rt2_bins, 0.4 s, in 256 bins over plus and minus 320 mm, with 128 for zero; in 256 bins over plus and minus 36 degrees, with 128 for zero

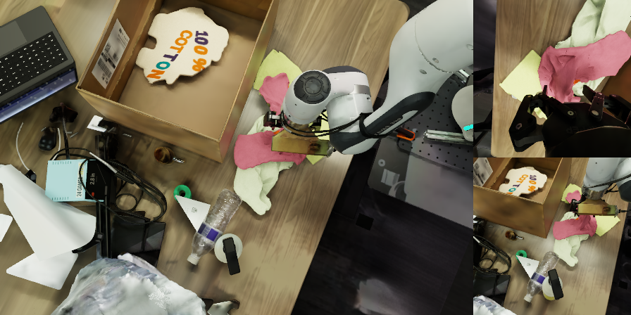R 448 252 57, 1 -3 -100, 95 32 0, 88. Camera 467 595 1153, 7 -18 -98, -91 -41 1

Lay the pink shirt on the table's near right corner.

0 128 128 126 128 127 128 0
